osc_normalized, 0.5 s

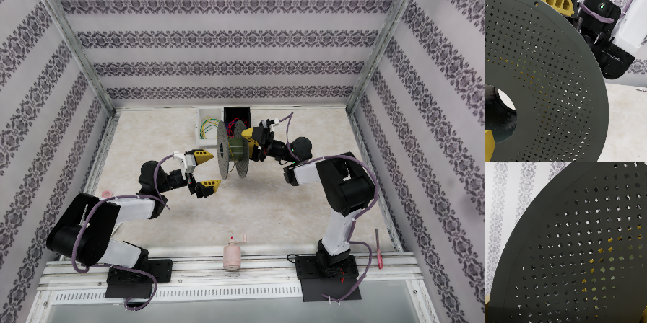R 337 -33 262, 17 96 21, 19 18 -96, 75. L 257 60 220, 27 -96 5, -96 -27 1, 93. Camera -193 -11 916, 57 -3 -82, -3 -100 1

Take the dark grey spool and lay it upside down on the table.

[0.002, 0.001, -0.004, -0.003, 0.007, 0.000, 0.20, 0.061, -0.067, -0.009, 0.013, 0.008, -0.041, -1.00]
